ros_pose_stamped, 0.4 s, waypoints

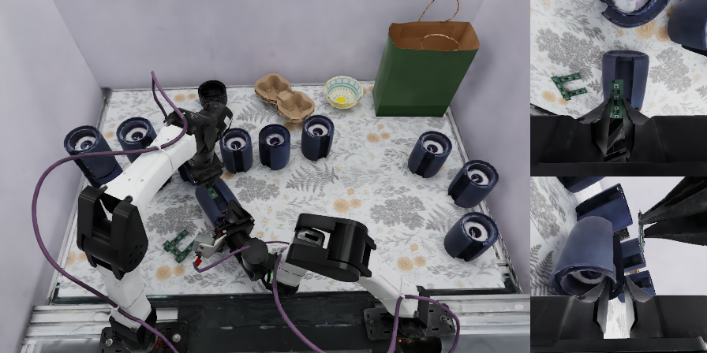R 294 98 81, 86 52 2, 18 -34 92, 18. L 336 149 142, 28 20 -94, 51 -86 -3, 16. Camera -178 11 952, 54 -1 -84, -6 -100 -3
right_pose: {position: {x: 0.2935, y: 0.0976, z: 0.0813}, orientation: {x: 0.456, y: 0.529, z: 0.680, w: 0.223}}
right_gripper: {position: 0.0179}
left_pose: {position: {x: 0.3359, y: 0.1491, z: 0.1425}, orientation: {x: -0.950, y: -0.257, z: -0.166, w: 0.059}}
left_gripper: {position: 0.0160}

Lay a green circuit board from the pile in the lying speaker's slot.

right_pose: {position: {x: 0.2936, y: 0.0978, z: 0.0809}, orientation: {x: 0.456, y: 0.523, z: 0.685, w: 0.223}}
right_gripper: {position: 0.0000}
left_pose: {position: {x: 0.3414, y: 0.1410, z: 0.1335}, orientation: {x: -0.959, y: -0.249, z: -0.128, w: 0.031}}
left_gripper: {position: 0.0000}
